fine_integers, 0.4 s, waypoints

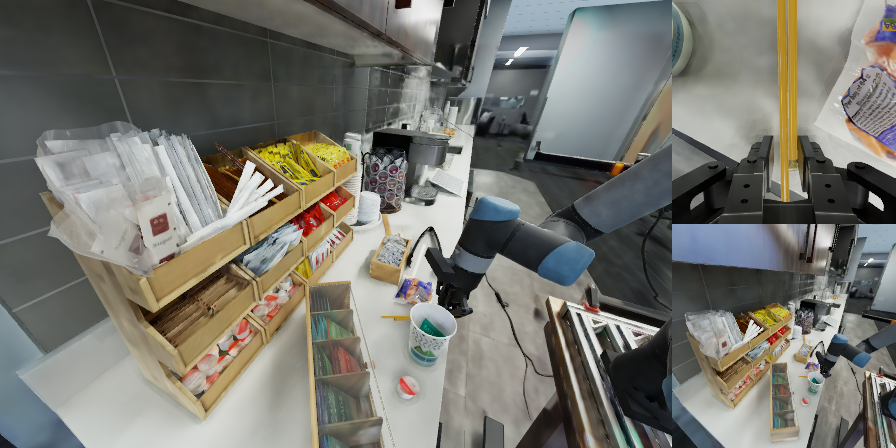R 396 14 23, 12 7 -99, 52 -85 0, 18. Camera 418 536 504, 42 -77 -47, -87 -49 2
39599,1409,2250,-29809,-8355,-2165,1780

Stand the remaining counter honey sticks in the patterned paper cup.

39589,1409,2171,-29805,-8374,-2163,0
